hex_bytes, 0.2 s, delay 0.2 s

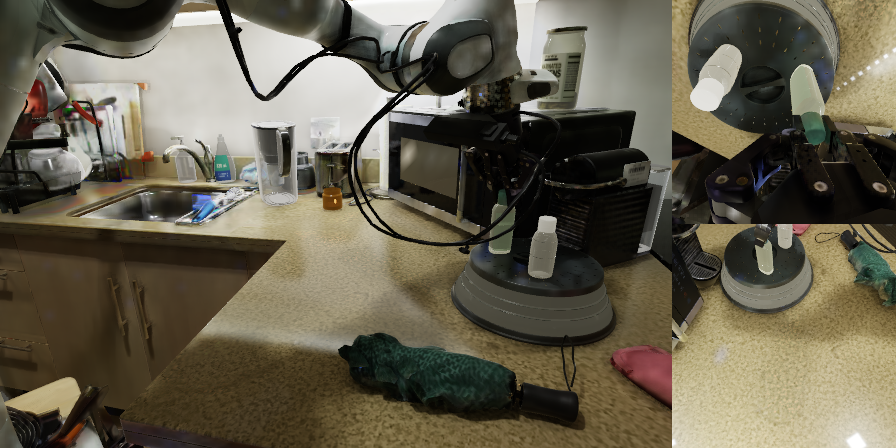R 289 206 690, 28 94 18, -54 0 84, 23. Camera 392, -1 33 94, 100 3 0

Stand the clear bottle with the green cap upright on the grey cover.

8047FC7FD800800800FFE
